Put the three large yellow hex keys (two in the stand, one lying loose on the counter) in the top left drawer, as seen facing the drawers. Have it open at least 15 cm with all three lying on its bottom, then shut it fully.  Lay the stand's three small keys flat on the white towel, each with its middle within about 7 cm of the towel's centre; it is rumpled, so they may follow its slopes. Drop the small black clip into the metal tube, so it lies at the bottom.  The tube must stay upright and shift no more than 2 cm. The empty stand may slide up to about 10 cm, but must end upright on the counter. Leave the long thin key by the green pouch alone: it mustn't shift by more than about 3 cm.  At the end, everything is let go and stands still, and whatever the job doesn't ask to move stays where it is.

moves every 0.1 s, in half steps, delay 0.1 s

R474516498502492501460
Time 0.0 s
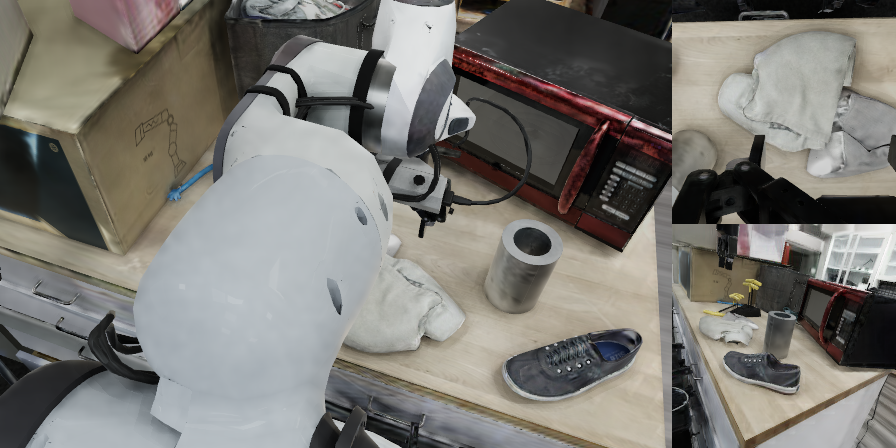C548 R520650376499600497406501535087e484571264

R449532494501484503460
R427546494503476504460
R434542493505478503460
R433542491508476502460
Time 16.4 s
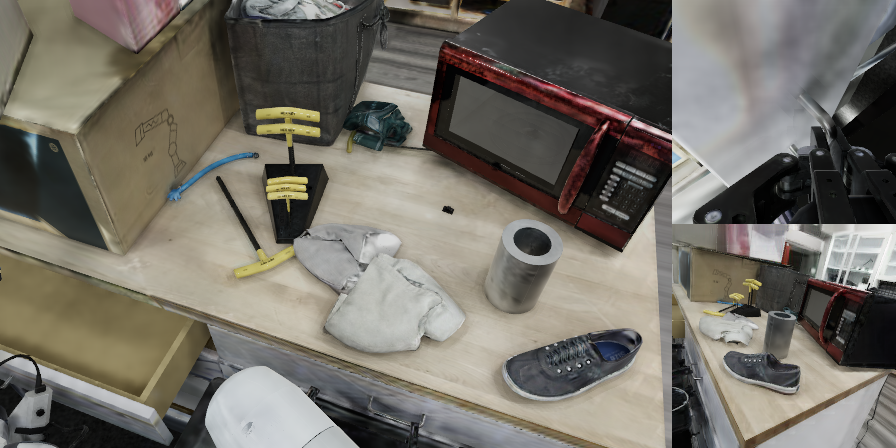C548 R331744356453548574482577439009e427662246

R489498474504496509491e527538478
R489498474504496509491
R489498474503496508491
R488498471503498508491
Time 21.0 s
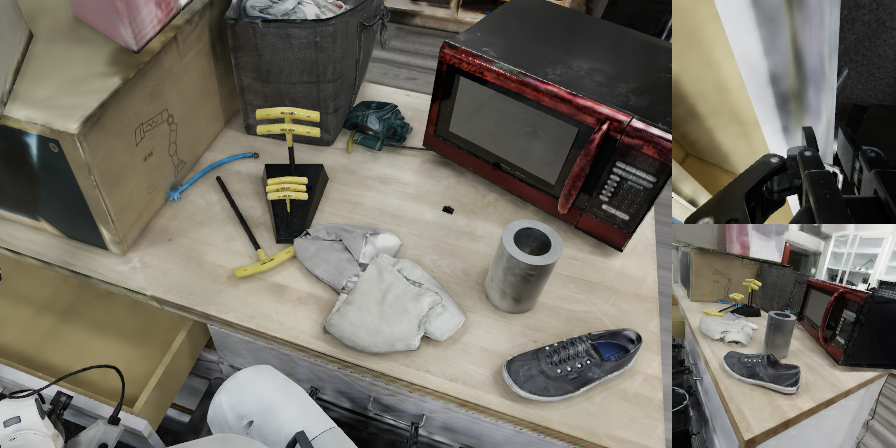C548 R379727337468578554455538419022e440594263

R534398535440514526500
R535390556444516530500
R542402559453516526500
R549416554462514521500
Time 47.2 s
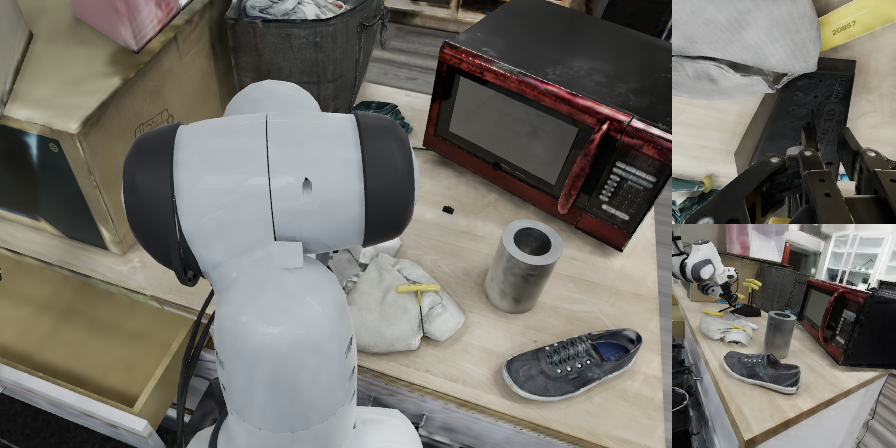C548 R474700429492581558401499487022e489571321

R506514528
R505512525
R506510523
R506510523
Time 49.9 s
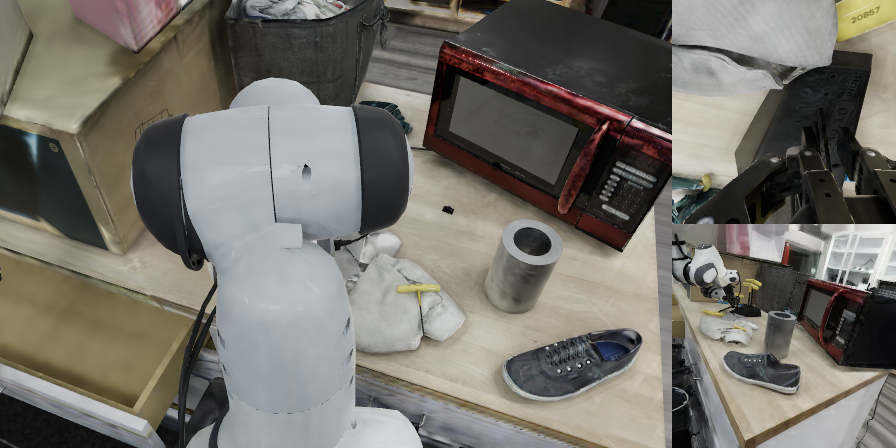C548 R475701432492580560401500487022e489573325

hold
R500500500500502500478
R500500500500502500478
R498500499500500500480
R496500500500500500490
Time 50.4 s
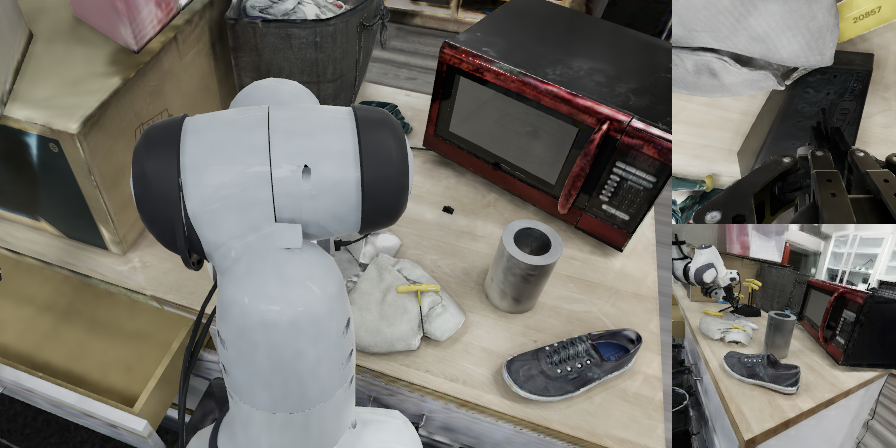C548 R475701432492580560401500488003e489573325

hold
hold
hold
hold
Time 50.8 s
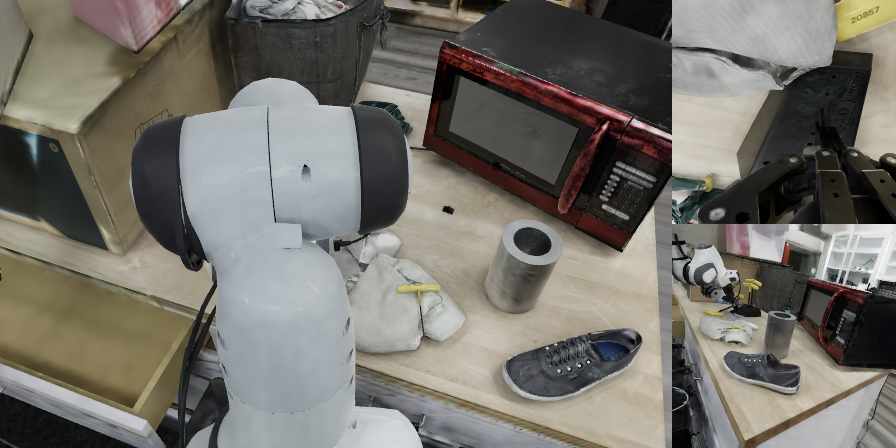C548 R475701432492580560401500488003e489573325

hold
hold
hold
hold
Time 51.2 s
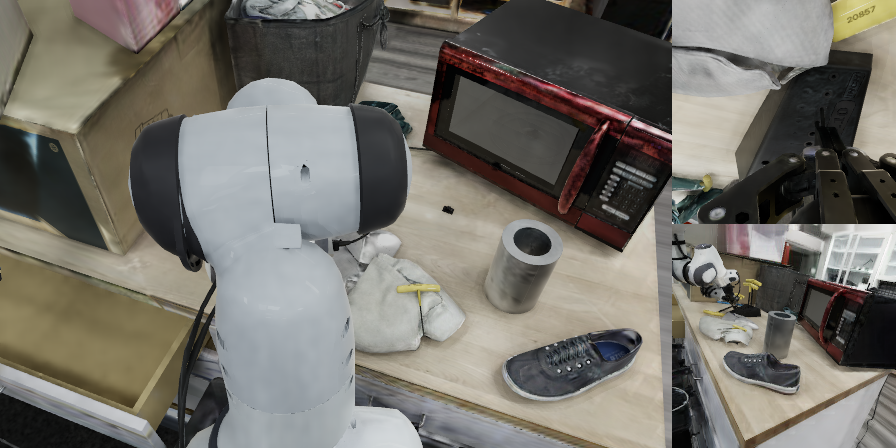C548 R475701432492580560401500487003e489573325

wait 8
R503480499
R504460497
R504432493
R504410488
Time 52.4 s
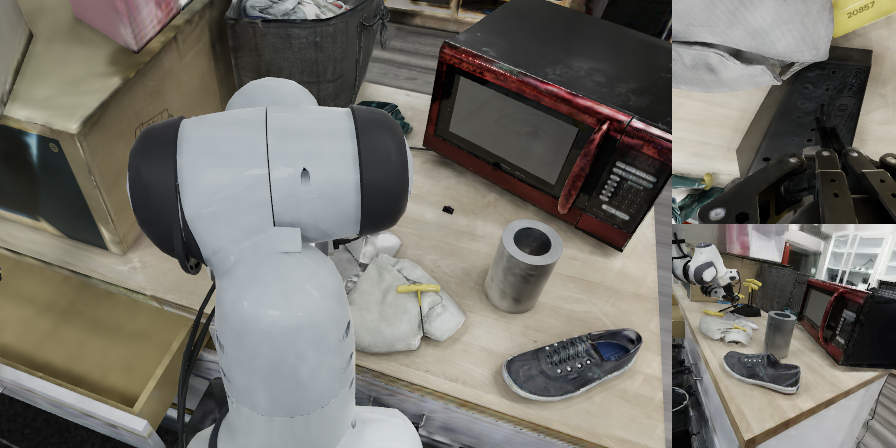C548 R475697433492580559401500488003e490571319

R504386475495502497497
R504370462491502495497
R514374446479506492497
R526382435470508489497
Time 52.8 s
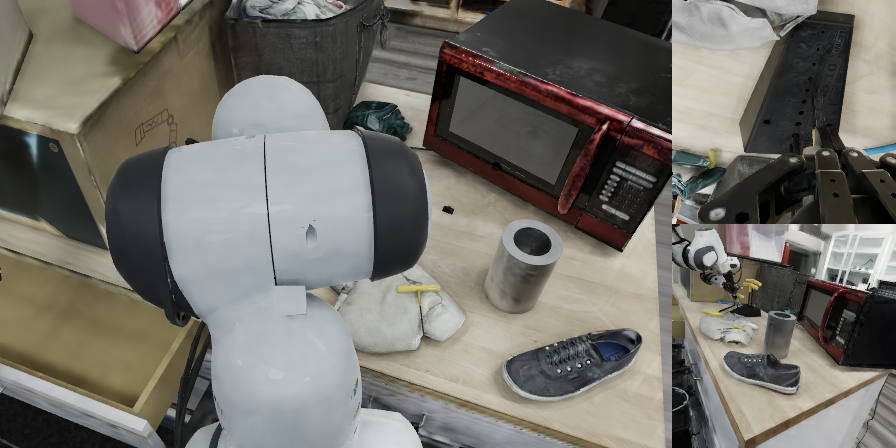C548 R475683429494584554401501488003e491568305

R541416433462508487497
R550444440457508487497
R558476451454508488497
R565498461454508490497
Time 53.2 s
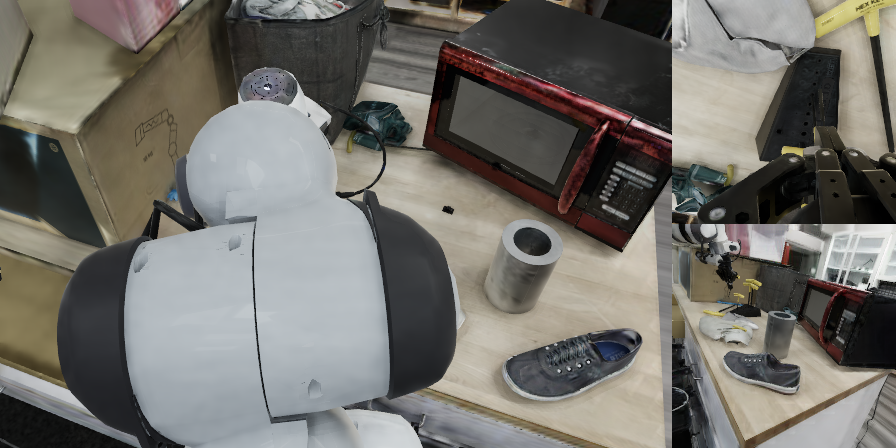C548 R481673415500595531400503491003e492566288

R569512470452506489497
R571518475452506489497
R571524480452504489497
R571528484450504488497
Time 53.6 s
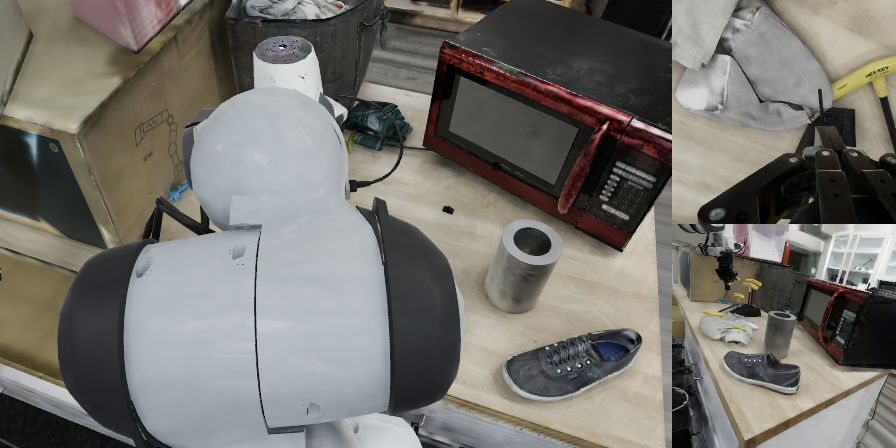C548 R488674406504600508400504493003e492566289

R574532486449504490497
R576532487448502492497
R578532488448502492497
R579532486447502493497
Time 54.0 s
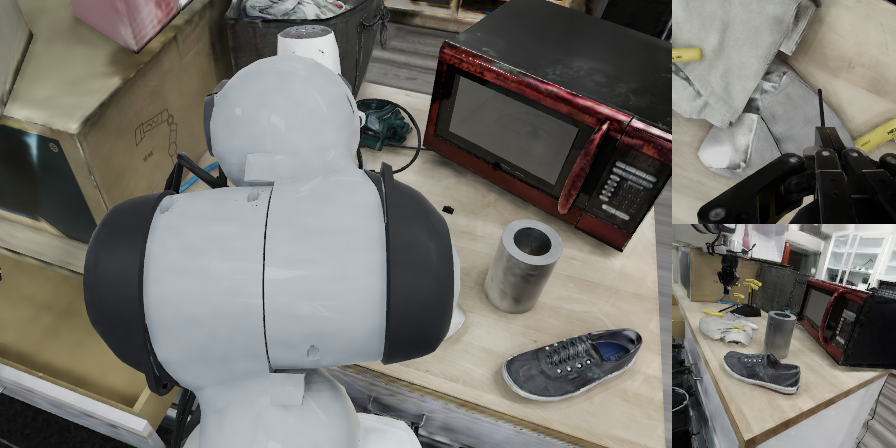C548 R497678398506598481400504493003e493567299

R579534486449500494497
R579534486448500496497
R579536486447500498497
R580536484446500500497
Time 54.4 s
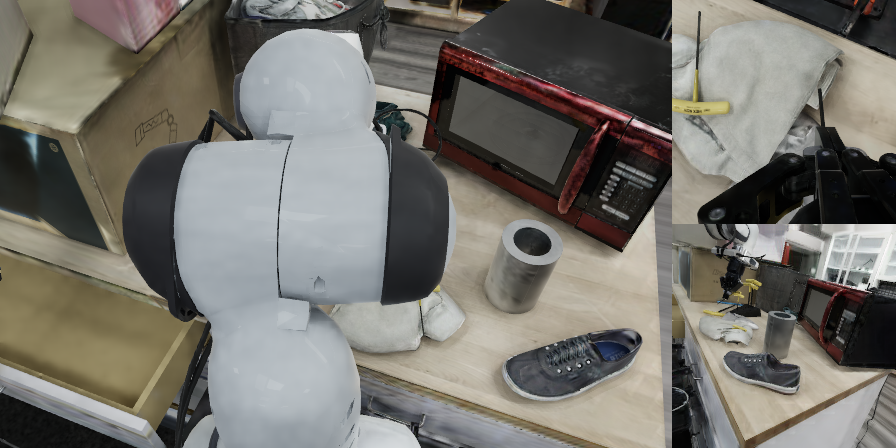C548 R505681390505589455400502492003e495569312

R580538484448500501497
R580540484447498502497
R581540483449498503497
R581540483448498505497
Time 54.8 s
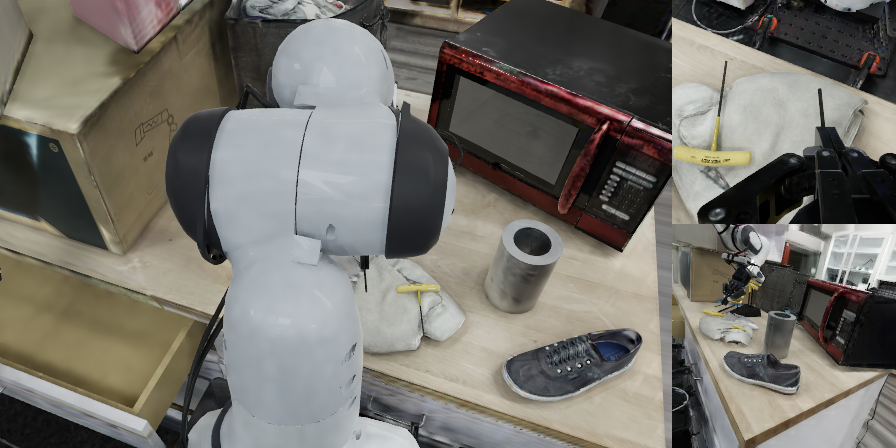C548 R514684382502574433400496492003e497574325

R576548487453498503497
R568552494461498502497
R558552500469498500497
R546542507476498499497
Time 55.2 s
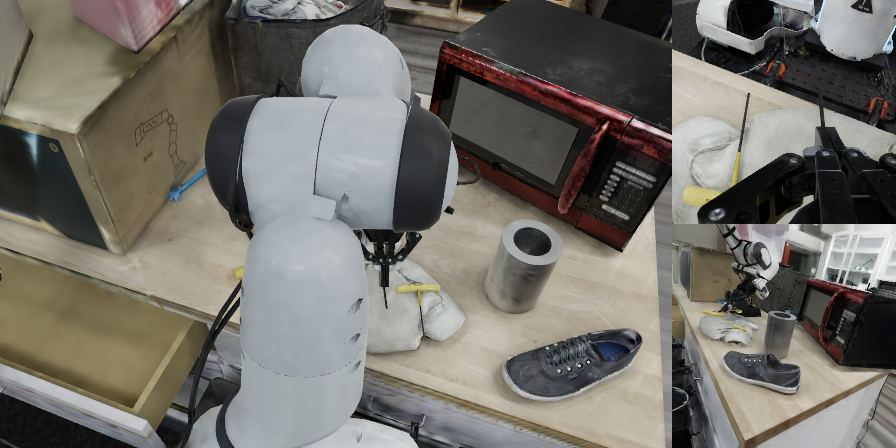C548 R522689376499558418401490494003e500580337

R535540515486498497497
R529538519493498496497
R526536520498498495497
R527534518
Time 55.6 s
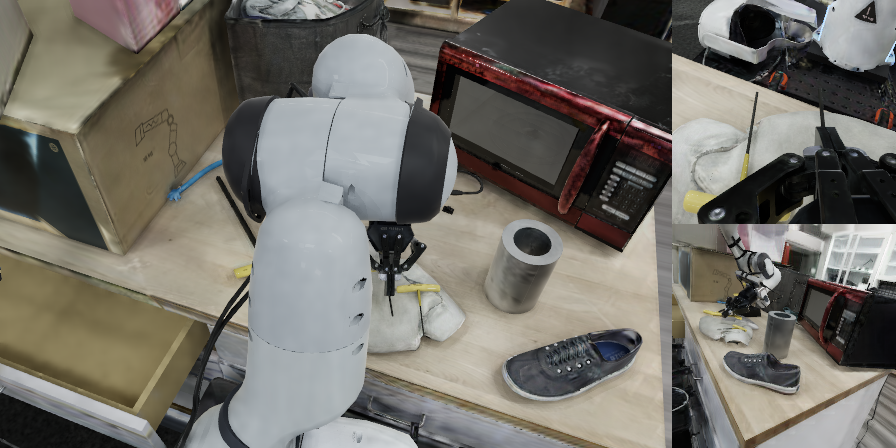C548 R523693376499553415401489495003e501584343

R525536517
R527538518
R526542520501498494497
R526542520501498494497
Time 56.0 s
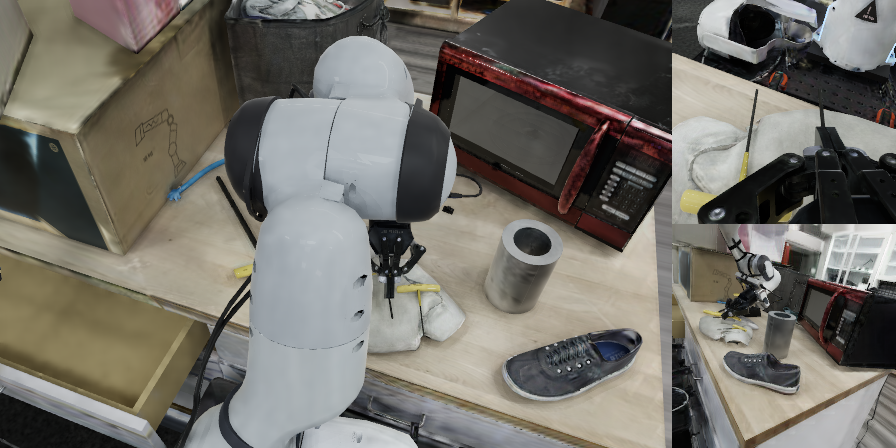C548 R523695375499552414401489495003e502586344

R526538520503498495497
R525534522503498495497
R525530522503498495497
R525526522503498495497
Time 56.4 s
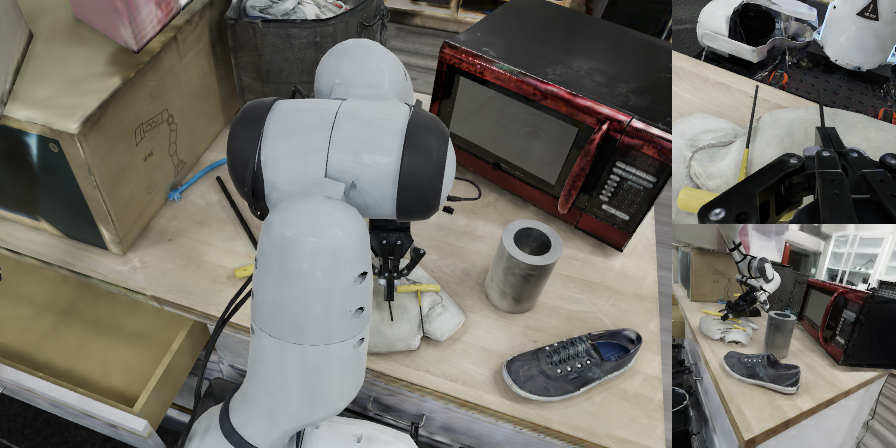C548 R523696376499551414401489495003e502587346

R525526522503498495497
R520524517
R512518511
R505510507
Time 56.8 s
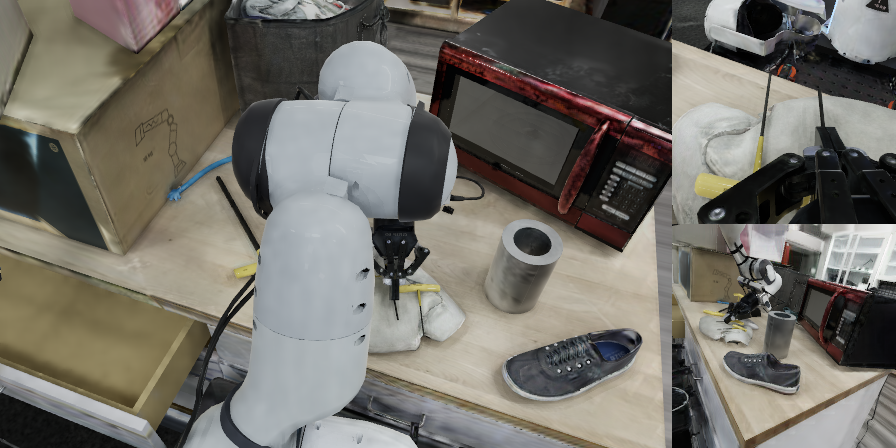C548 R526699378500552415401490494003e503588347

R500502504
R497498501
R496494498
R497494496
